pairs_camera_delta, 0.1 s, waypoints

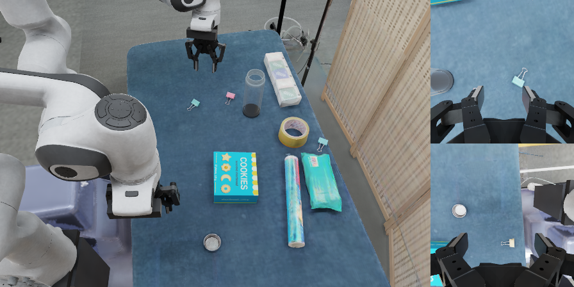R -151 145 752, -5 58 81, -100 2 -7, 85. L -34 -265 1183, -3 77 63, -98 -14 12, 50. Camera 999, 0 -58 -82

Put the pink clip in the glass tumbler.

L: position x=+74 y=+9 z=+85 rotation rx=-6.9 ry=+1.9 rz=+7.8 grip=-1
